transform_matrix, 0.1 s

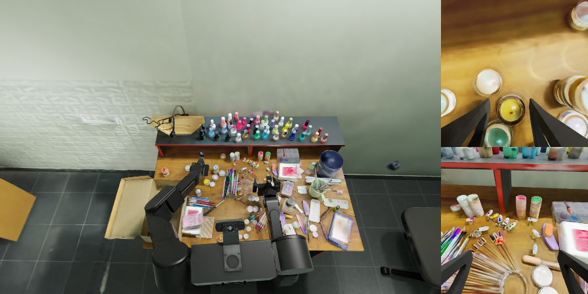R 447 -225 124, 93 1 -37, 1 -100 -1, 99. L 583 121 36, 47 -11 -87, -25 -97 -1, 45. Camera -109 28 1403, 52 -2 -85, -6 -100 -2
right matrix: 0.366 0.008 0.931 0.447 -0.002 -1.000 0.010 -0.225 0.931 -0.006 -0.366 0.124; gripper: 0.099
left matrix: 0.845 -0.254 0.471 0.583 -0.227 -0.967 -0.115 0.121 0.485 -0.010 -0.875 0.036; gripper: 0.045

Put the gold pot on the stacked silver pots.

left matrix: 0.854 -0.251 0.456 0.577 -0.225 -0.968 -0.112 0.122 0.470 -0.007 -0.883 0.026; gripper: 0.046
